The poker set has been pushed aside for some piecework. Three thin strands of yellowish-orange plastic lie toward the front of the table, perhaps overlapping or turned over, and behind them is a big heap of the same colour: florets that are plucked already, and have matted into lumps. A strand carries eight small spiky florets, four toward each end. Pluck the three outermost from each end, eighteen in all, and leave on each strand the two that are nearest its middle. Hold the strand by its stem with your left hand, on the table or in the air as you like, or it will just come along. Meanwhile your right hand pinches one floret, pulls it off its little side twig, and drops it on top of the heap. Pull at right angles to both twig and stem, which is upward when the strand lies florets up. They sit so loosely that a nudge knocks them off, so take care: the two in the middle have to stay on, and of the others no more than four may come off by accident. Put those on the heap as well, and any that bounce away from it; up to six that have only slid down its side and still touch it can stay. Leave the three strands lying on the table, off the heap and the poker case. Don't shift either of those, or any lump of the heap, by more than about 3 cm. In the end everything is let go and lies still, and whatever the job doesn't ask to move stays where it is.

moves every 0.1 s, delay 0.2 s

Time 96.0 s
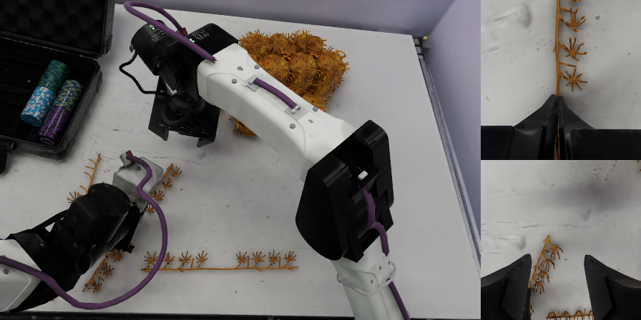C561 R494662351500595532599504488055 L477677321534562571589504454003

R506521487495503496500 L505495505504499494497
R507522485495501495500 L505495504503499495497
R508520485495501495500 L505496504503499495497
R507516487496500496500 L505496504503499495497
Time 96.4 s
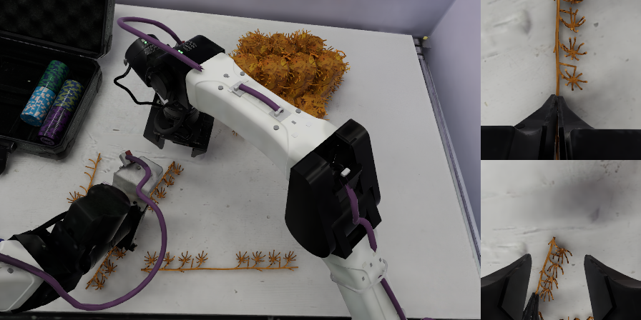C561 R493668350503596529598503482055 L478677322535560573589504455003

R507512490496500496500 L505495504503499495497
R508510491496500496500 L504495503502499496497
R508508491496500496500 L503496503502500497497
R508508490496500496500 L503496503
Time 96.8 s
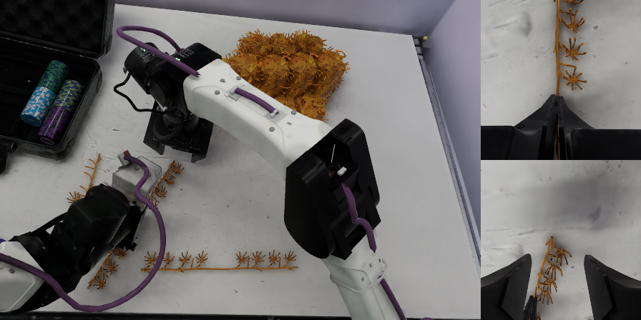C561 R493670349503596528598502482055 L478677323535558574590502456003

R507508491496500496500 L503496503
R507507491497500496500 L503496502
R505505493498500497500 L502496502
R504505495 L502496502
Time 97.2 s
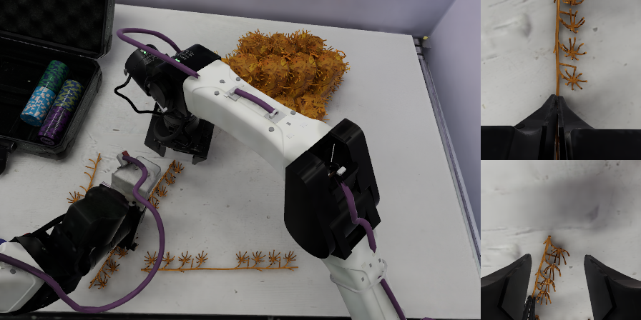C561 R494671348504596527598501482055 L478677323535557574590501456003

R503502498 L502496502
L502496502
R501498502 L502496502
R501499501 L502496502
